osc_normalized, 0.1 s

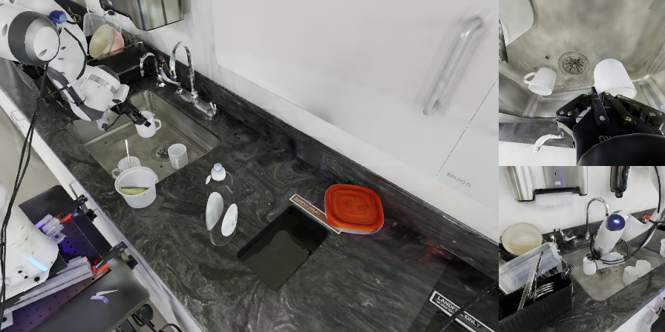R 564 276 118, 52 -18 -83, 30 95 -2, 8. Camera 102 -749 924, 51 49 -71, 70 -72 1

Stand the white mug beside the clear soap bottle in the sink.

[0.000, 0.003, -0.030, 0.000, 0.000, 0.000, 1.00]
